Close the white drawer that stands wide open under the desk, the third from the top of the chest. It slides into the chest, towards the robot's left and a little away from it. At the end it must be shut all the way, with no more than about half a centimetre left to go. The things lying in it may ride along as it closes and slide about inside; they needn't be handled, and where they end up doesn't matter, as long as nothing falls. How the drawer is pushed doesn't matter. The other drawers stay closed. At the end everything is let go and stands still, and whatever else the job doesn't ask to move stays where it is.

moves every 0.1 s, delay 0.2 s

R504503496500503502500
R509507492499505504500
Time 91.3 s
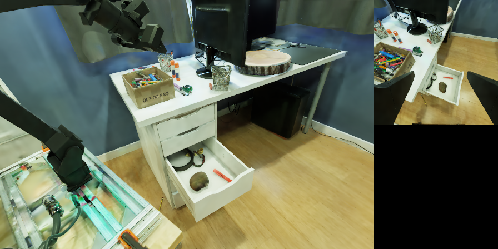C535 R474536404549566557575501434087

R517514485499510507500
R521518480499513509500
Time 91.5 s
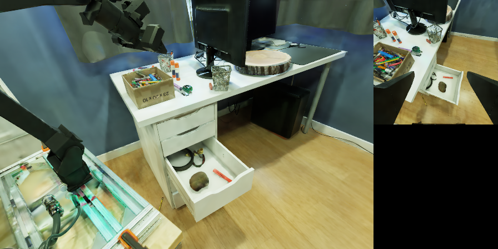C535 R475537403549568555573502432087

R526525475499516512489
R528529471499519514489
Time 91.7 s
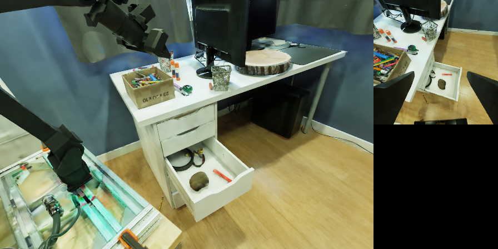C535 R480540399550571550566506425087

R529533469500521516489
R527535469500521516491
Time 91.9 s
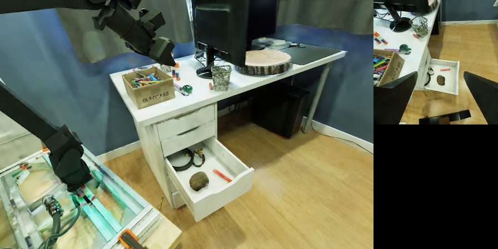C535 R484544395549575545559509420075

R525536471501520516487
R524538472501520516493
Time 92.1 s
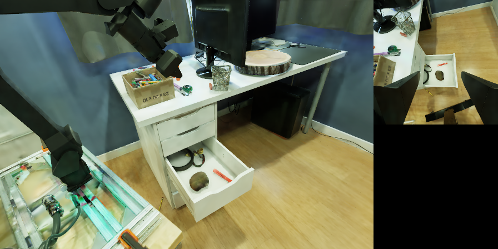C535 R489551389547580537545515412065

R523539474502519516486
R522541474502519516494
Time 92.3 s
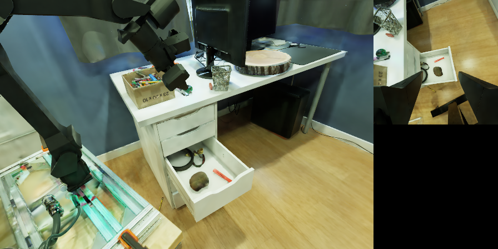C535 R494558383543585531530519407054

R521545475503520516485
R520547477503520516494
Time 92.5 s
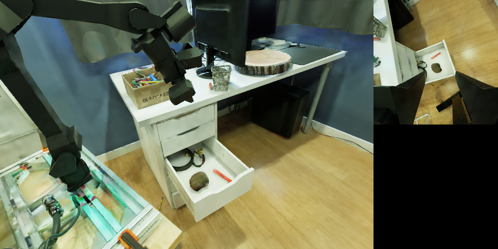C535 R500569376535590526511523403039

R519551479503520516485
R517553480503519515494
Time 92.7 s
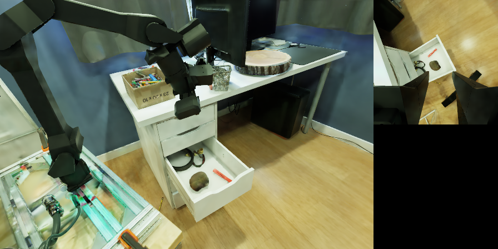C535 R503575373530592523499525403033

R516557482504519515484
R515561485505519515495
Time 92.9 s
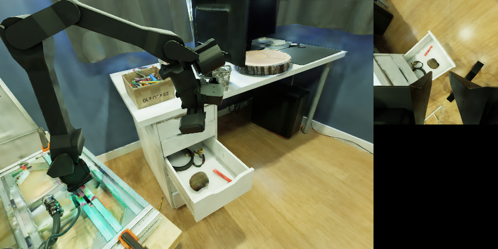C535 R507589368521596521479525406017

R512565487504519514485
R510566489504518513494
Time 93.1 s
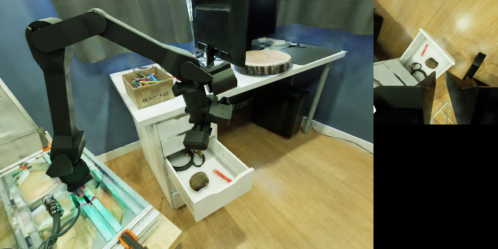C535 R510601365513597521464525410006

R507566492504516512500
R504566494504515512500
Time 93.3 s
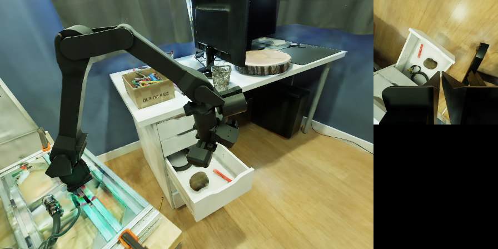C535 R511611363509597522454523415001

R501567496504514510500
R500568497503514509500
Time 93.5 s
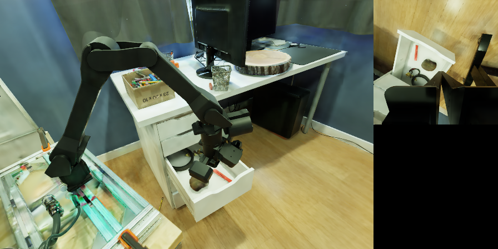C535 R512624361503597524443521421000

R497567499503514508500
R495565500503513507500
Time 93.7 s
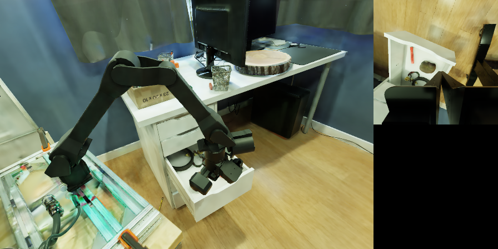C535 R512638361498597526434518427000

R493560502503511506500
R493556502503510505500
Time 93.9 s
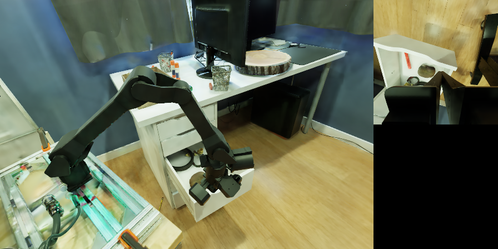C535 R511654361495596528424515436000

R494546502502509503500
R494539502502508502500
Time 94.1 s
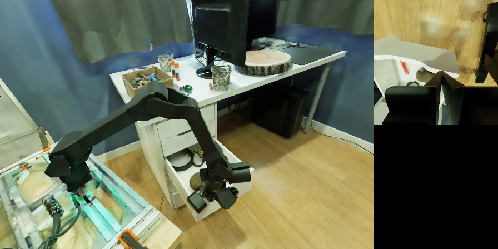C535 R509666361493595530420513441000

R495530501502506501500
R495524501502504501500
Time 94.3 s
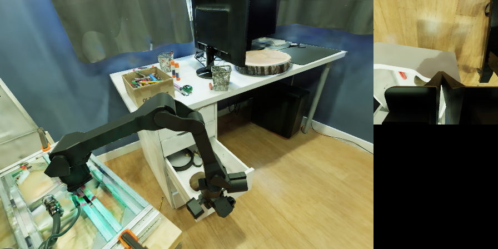C535 R507674361494595532416512446000

R496517501501503501500
R499511501
